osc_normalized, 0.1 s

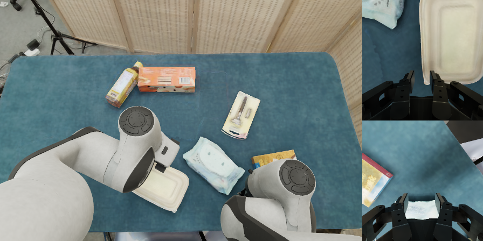R 335 -220 75, 3 4 -100, -79 61 0, 46. L 421 92 100, 2 3 -100, -90 43 -1, 27. Camera 244 -17 867, 37 2 -93, 6 -100 0

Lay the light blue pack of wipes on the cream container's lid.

[0.000, 0.000, 0.000, 0.000, 0.000, 0.000, -0.08, 0.104, -0.147, -0.007, -0.025, 0.013, -0.081, 0.77]
